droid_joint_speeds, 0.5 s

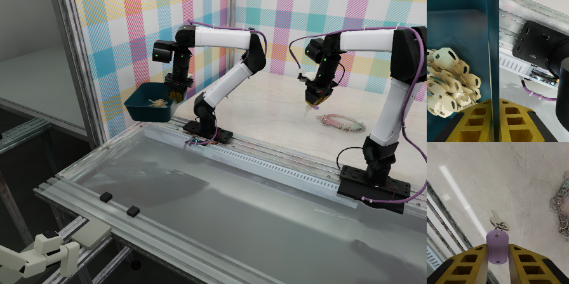R joints 57 87 73 -65 0 -6, 170 -48 150, 10 17 -98, 89 -45 2, 20. L joints 120 45 48 -84 2 100, -54 407 148, -7 16 -98, 34 -92 -18, 2. Camera -907 -241 661, 72 42 -55, 50 -87 0

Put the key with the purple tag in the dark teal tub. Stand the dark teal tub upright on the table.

[0.00, -0.01, 0.00, 0.00, -0.01, 0.00, 1.00, -1.43, -0.02, 0.03, -0.03, -0.08, -0.34, 1.00]
